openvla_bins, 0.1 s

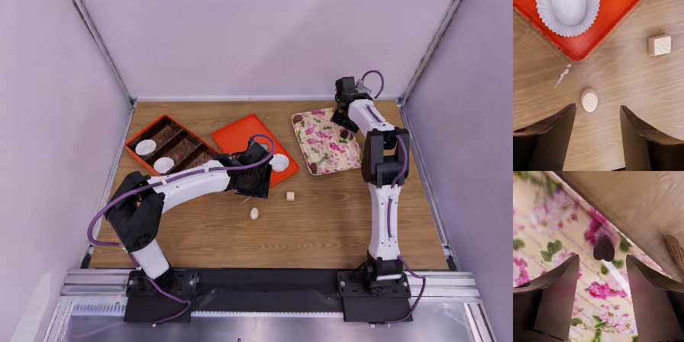R 339 -169 1144, 38 0 92, 81 49 -33, 52. L 1 66 964, 25 11 96, 96 12 -26, 49. Camera 952, -2 -53 -85

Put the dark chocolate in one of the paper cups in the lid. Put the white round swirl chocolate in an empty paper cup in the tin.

128 128 128 128 128 128 153 128 135 135 124 124 130 146
